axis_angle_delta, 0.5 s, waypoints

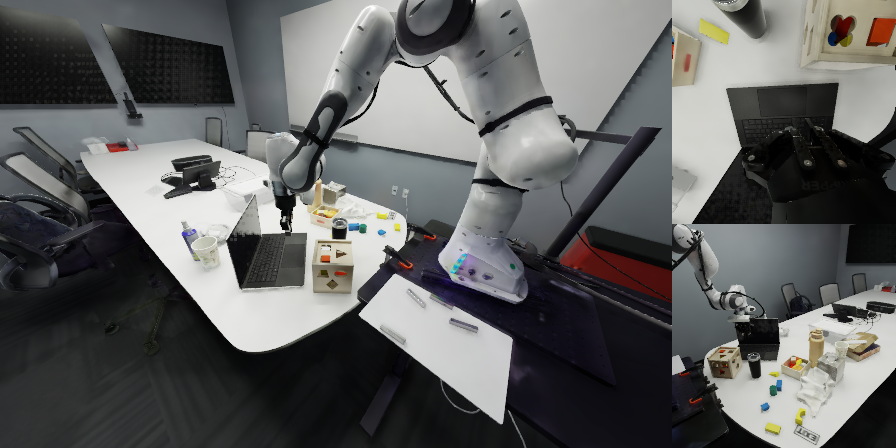R 549 249 168, 3 0 -100, -69 73 -3, 20. Camera 1 611 610, 55 -64 -54, -75 -66 3

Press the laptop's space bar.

position: 5.9 2.6 -6.2; rotation: 0.02 0.70 0.71 3.0; gripper: 0.0
